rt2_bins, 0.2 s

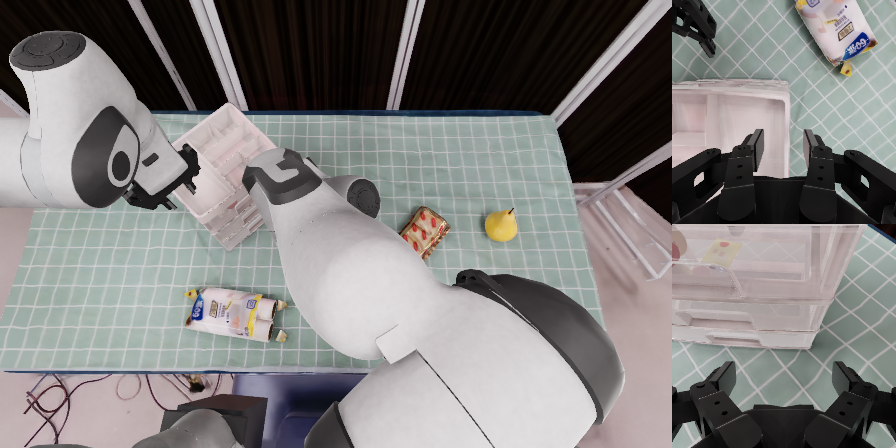R 524 117 94, 33 47 -82, 81 -58 -1, 85. L 446 297 270, 0 0 -100, -78 63 0, 35. Camera 178 -7 869, 36 2 -93, 8 -100 1

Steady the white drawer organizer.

0 128 128 128 128 128 128 0 128 128 128 128 128 128 148
